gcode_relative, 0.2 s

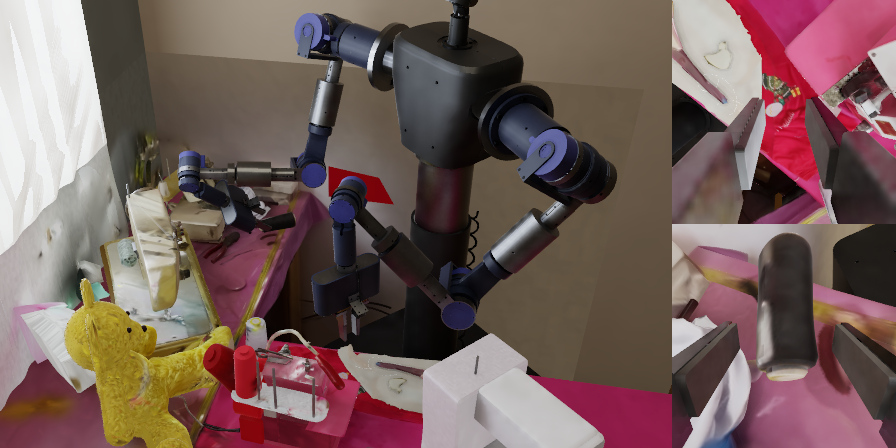R 216 -494 47, -74 -3 -67, 22 93 -29, 58. L 386 206 206, 0 9 -100, 100 0 0, 25. Camera 1116 1241 1359, -46 -69 -56, -83 56 0

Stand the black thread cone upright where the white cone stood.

T1 G91 G1 X-4.2 Y-2.3 Z-9.1 A0.0 B0.0 C0.0 S54.7
T2 G91 G1 X0.0 Y0.0 Z0.0 A0.0 B0.0 C0.0 S24.0
